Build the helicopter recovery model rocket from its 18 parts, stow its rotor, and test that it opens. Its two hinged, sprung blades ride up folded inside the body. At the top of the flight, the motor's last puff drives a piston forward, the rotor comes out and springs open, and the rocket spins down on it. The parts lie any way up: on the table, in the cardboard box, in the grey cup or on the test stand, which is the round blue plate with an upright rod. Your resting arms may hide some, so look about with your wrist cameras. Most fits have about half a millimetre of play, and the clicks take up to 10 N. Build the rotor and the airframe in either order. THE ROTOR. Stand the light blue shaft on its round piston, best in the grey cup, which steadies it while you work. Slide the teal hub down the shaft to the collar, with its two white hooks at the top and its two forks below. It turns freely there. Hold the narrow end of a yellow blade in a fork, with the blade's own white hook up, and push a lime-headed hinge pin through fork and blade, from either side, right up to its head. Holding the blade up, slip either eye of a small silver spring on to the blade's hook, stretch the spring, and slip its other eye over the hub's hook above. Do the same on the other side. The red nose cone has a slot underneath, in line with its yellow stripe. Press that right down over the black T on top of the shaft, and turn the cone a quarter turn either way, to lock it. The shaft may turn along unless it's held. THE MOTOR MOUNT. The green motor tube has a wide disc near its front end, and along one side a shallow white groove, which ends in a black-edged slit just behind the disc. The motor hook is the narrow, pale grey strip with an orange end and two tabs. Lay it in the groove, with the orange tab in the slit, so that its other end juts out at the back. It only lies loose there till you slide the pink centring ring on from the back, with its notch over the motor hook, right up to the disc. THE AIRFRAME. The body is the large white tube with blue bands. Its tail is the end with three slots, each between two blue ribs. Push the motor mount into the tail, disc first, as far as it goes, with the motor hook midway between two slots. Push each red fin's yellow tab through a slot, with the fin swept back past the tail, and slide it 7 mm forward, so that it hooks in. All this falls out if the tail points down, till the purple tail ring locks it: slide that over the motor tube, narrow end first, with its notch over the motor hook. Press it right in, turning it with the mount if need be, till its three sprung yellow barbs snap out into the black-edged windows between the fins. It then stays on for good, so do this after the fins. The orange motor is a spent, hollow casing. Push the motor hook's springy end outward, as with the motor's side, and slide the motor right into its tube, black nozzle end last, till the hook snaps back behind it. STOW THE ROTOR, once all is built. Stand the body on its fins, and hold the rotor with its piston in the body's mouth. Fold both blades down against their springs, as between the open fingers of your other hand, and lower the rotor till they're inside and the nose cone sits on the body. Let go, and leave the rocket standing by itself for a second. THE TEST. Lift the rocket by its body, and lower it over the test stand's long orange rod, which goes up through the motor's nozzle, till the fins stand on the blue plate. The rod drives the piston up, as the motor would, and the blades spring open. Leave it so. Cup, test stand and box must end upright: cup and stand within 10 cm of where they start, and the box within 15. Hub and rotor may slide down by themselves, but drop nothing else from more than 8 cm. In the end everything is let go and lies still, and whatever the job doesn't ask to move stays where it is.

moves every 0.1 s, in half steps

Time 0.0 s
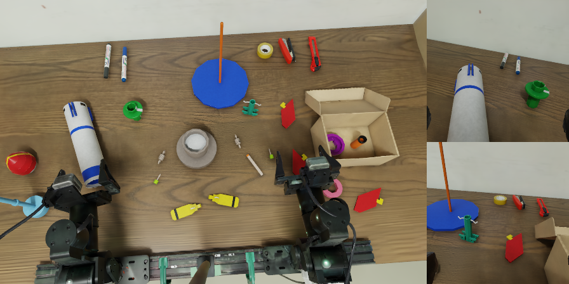C570 R550659306492510599599488509097 L419661295479511597597489522096

R492498500494496498474 L502488502496500496481
R484496499490492495474 L504478502493500490481
R478502499476488493469 L509462511483498481475
R472494499472484491480 L513432517481496475484
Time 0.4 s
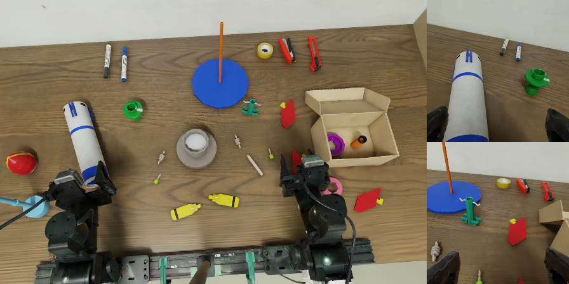C570 R549665305490524597598487513058 L420663296481524595597487523066

R470486500470482490471 L512420531477492471484
R468488502468482490480 L508424538477488471491
R466490502468480490490 L509428551477484471500
R468488502468480490500 L513432559477482473500
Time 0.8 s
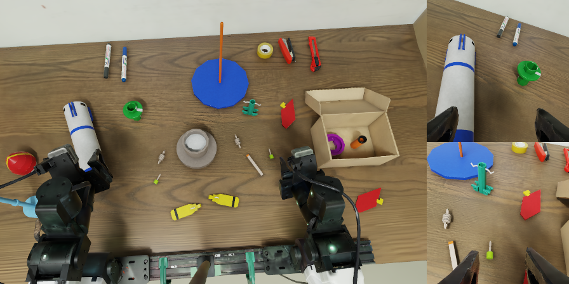C570 R545670304486549586596486524033 L423656302483547587593480529055

R468488502470480490500 L516442573475480475500
R468486504472480491500 L520450581475478477500
R474478507486484493500 L513458561487482483500
R476478509486486495500 L515468561491482487500
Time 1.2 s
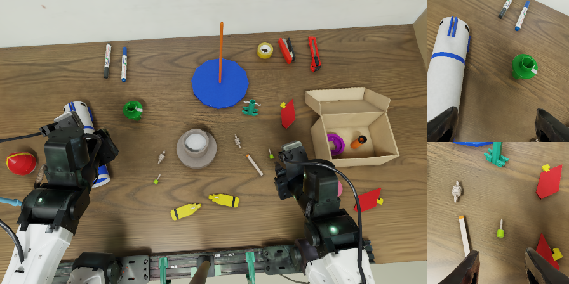C570 R542674303483566573593486533033 L426654312482565574589479540055

R474480507484484495500 L521476565486482491500
R476480509484486495500 L520474569488482493500
R474482509484484495500 L522488569488482495500
R474484509484484495500 L526492571488480495500
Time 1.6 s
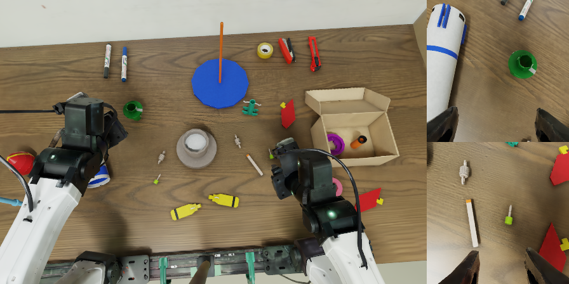C570 R541676302483577561591488540033 L431657321480576562586484548055

R474486509484484495500 L528496574488480497500
R474486507482484495500 L530508572488480499500
R474486509482484495500 L532514572490480501500
R473486511482484495500 L534520574488480503500
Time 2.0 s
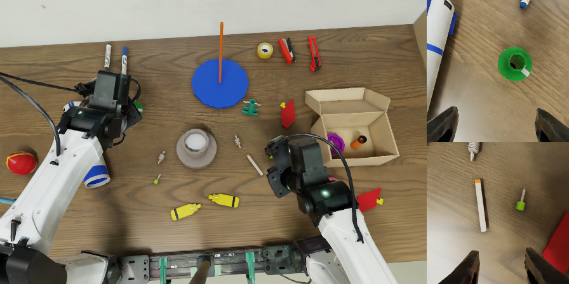C570 R539680300484587546587491548033 L437663331476584549583492555055

R475482513492488500500 L523508553496484502500
R475484513490488499500 L521510549500484504500
R476488509486486497500 L520512547500486504500
R473490511484486497500 L523518551498486506500
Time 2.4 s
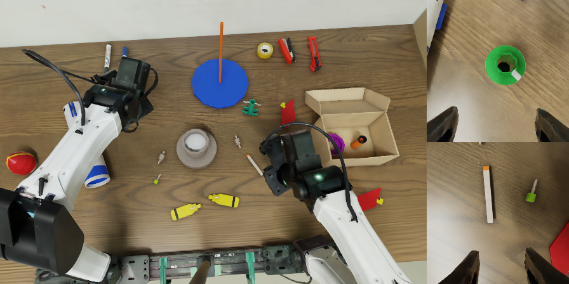C570 R537682299486593534585494553033 L441668337472587541580498560055

R475486513492488500500 L518518539498488506500
R477490519496490502500 L502510532502490502500
R479496521496490502500 L493502528506494500500
R479502519494492500500 L487502525508494500500
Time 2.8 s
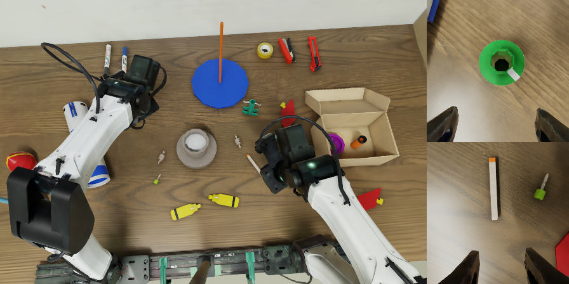C570 R536684299487596526583496556033 L442673339470588537579501562055

R479498519498492500500 L487504525506496500500
R479492521502492502500 L485508519
R485490521504496502500 L487508515
R487492521506498502500 L493500514
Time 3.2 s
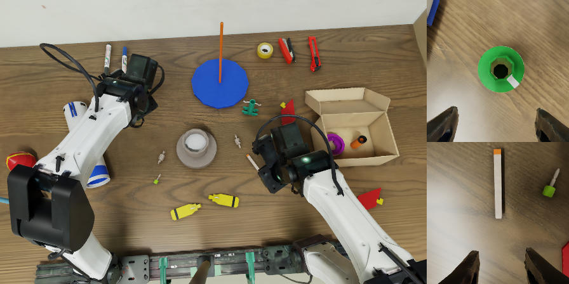C570 R536687298488597522582497557033 L441674340470588538578500563055

R489494519506500502500 L495498514504498500500
R491498516 L497496514
R491498512 L497496514
R493498510 L495496514
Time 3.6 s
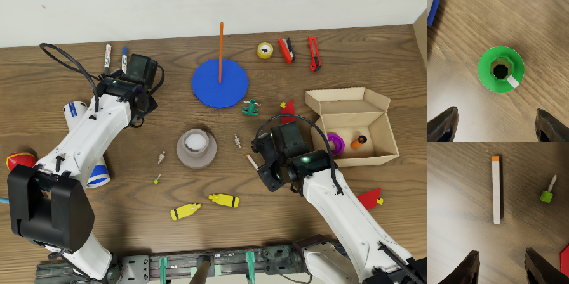C570 R535687299487596524582497557033 L441674340470588538578500563055

R494498508 L495496514
R494498508 L497496514
R494498508 L497496514
R494498508 L497496514
R494498506 L497494512
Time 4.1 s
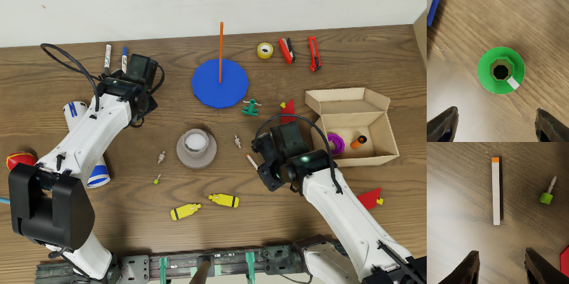C570 R535687300487596524582497557033 L441674341469588537578500563054

R494496504 L497492510
R496496504 L500490508
R498496504 L500494504
R498496504 L500496502
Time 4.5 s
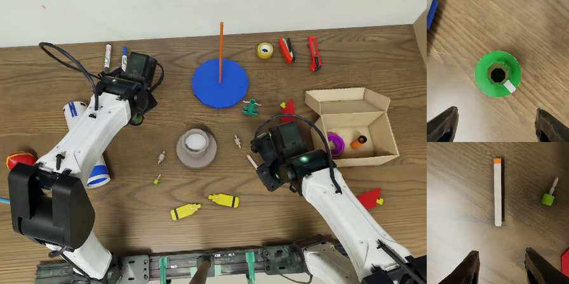C570 R535687300487596524582497558033 L441673342470587539578499563054

R498496504
R498496504
R500496504
R500496504
R500496504
R500496504
R500496504
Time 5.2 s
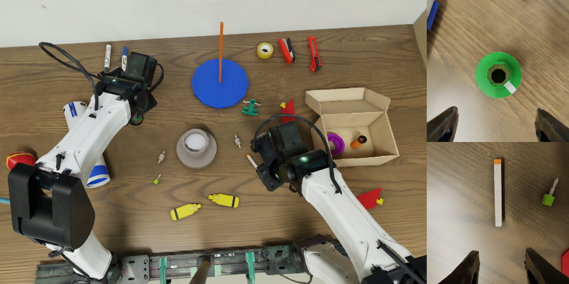C570 R534687300487596524582497557033 L441673342469587539577499563054

R500498504
hold
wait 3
R500508502 L498508504
R500516504500502498500 L494516506
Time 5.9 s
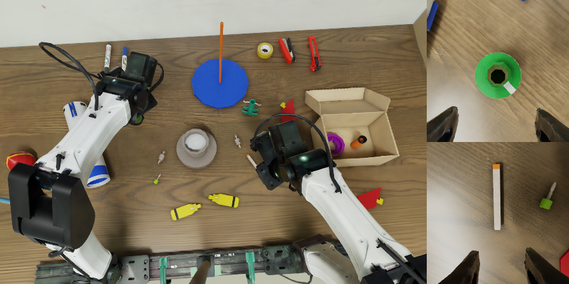C570 R534687301487596525582496557033 L441673343469587540577498563054

R498542506 L485538515
R496560502 L477558515496502500500
R499568486492502498500 L478566507492504502500
R503568472488502495500 L480570493488504501500
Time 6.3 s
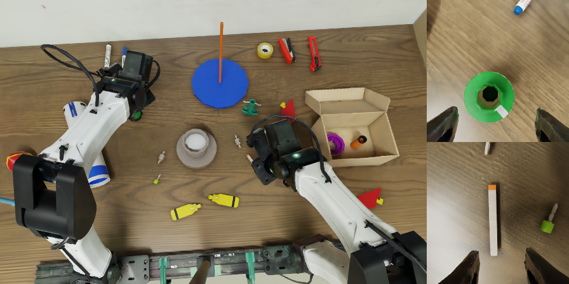C570 R532692306485595529582495557033 L438677348469585543577496564054

R505558474490502497500 L485566489488504501500
R505554476490502497500 L487562487488504499500
R505550472488502495500 L489558485488504499500
R505538472488502495500 L493548482488504499500
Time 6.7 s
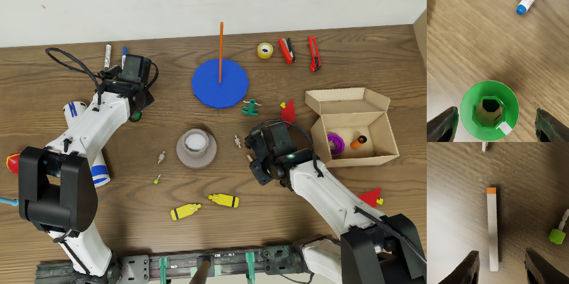C570 R531698306486595528583496556033 L436682350469584543578497563054

R505534472490500497500 L495546480488504499500
R507534474492500498500 L495544482488502497500
R507538474492500498500 L493548484488502497500
R507540472490500495500 L493550484488502497500
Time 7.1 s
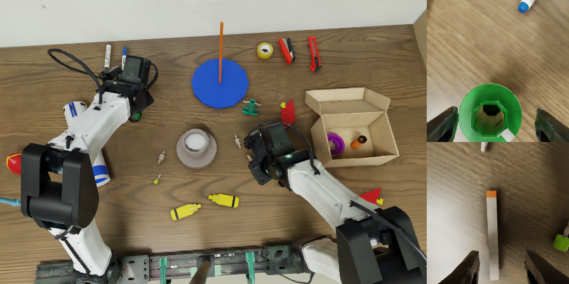C570 R531700307485595529583496556033 L435684351468585543578497563054

R508534470490500495500 L495542484490502497500
R508530470490500495500 L497538482490502497500
R508528470492498498500 L495538480490502497500
R508526470492500498500 L497538480490502497500
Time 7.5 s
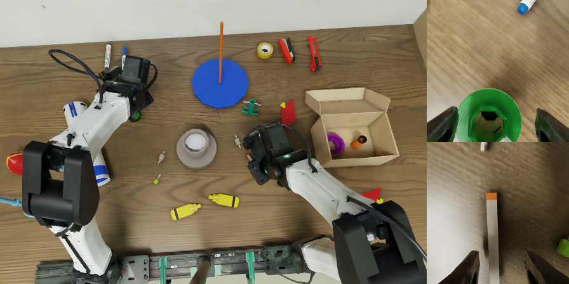C570 R531701307485595528583496556033 L435685352469584543578497563054

R508524468490500497500 L497538478488502497500
R508524470490500495500 L499536476488502497500
R508522470490500495500 L499534476488502497500
R507520472492500496500 L497532478490502497500
